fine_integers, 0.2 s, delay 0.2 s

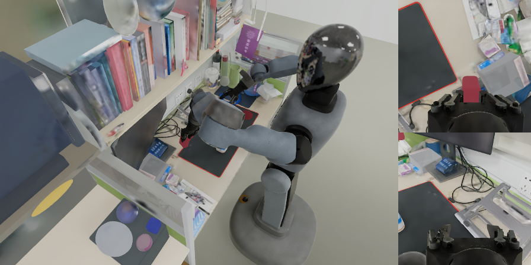R 479 -193 139, 46 64 -61, 82 -57 0, 67. L 465 213 220, 32 10 -94, 36 91 22, 26. Camera 7 793 1158, 35 -54 -76, -84 -54 0
47905,-19264,13913,-22267,-11594,-10902,6733,46522,21284,21977,5790,27755,2336,2591

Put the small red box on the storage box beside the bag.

47898,-19264,13912,-22263,-11587,-10892,6756,45364,29107,29072,6009,26994,4208,0
